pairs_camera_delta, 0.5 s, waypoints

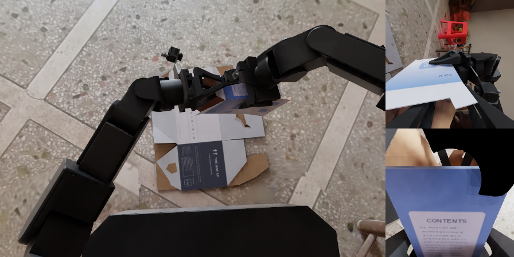R 117 -85 687, -45 30 84, -21 -95 23, 64. L 59 -93 630, 96 -14 25, 20 -26 -94, 51. Camera 950, 4 -24 -97

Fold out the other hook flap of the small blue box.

R: position x=+0 y=-2 z=+0 rotation rx=+0.2 ry=-0.1 rz=-0.1 grip=-14 | L: position x=-8 y=+1 z=-13 rotation rx=-0.2 ry=-0.3 rz=+0.0 grip=-13
